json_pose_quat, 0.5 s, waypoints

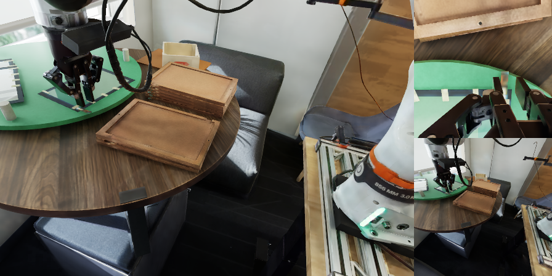R 710 127 68, -2 0 -100, 9 100 -1, 24. Camera 295 485 391, 21 -74 -65, -93 -36 12
{"arm": {"position": [0.710, 0.127, 0.068], "rotation": [0.012, -0.044, -0.999, 0.003], "gripper": 0.024}}

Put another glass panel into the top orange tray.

{"arm": {"position": [0.711, 0.127, 0.044], "rotation": [0.000, -0.044, -0.999, 0.000], "gripper": 0.025}}
